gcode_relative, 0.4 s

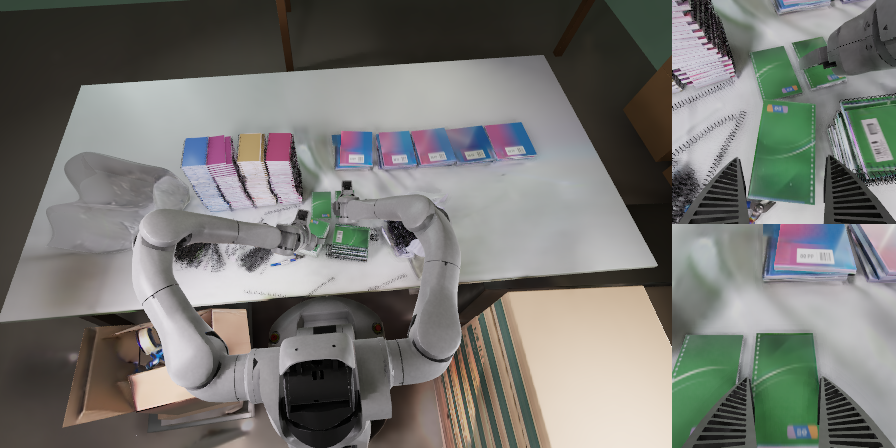R 692 -127 20, 56 -3 -83, -6 -100 0, 76. L 520 25 86, 44 -16 -89, -33 -94 1, 94. Camera -99 -31 1310, 48 -3 -88, -9 -100 -1

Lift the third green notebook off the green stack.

T1 G91 G1 X0.3 Y-0.2 Z2.9 A0.0 B0.0 C0.0 S89.2
T2 G91 G1 X-0.6 Y-0.3 Z-12.6 A0.2 B-0.2 C-6.2 S95.3
